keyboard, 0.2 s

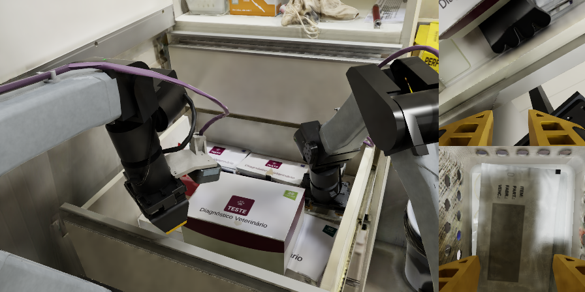R 194 624 668, 15 93 34, 91 0 -41, 52. L -114 407 433, 11 99 9, 54 1 -84, 23. Camera 239, -5 54 84, 100 9 0

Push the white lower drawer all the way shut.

R> f2 z25 L> a5 s13 i2 q8 l2 x13
